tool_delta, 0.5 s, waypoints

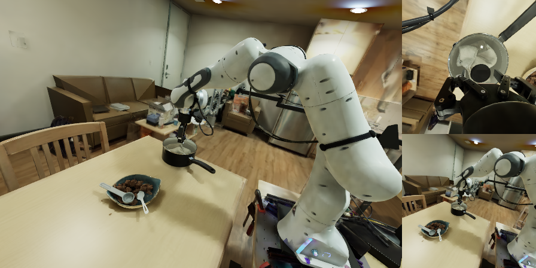R -33 422 847, 0 100 0, -9 0 -100, 84. Camera 554, 8 39 92, 98 -20 0

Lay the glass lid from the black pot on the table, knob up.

R501501503500500500432
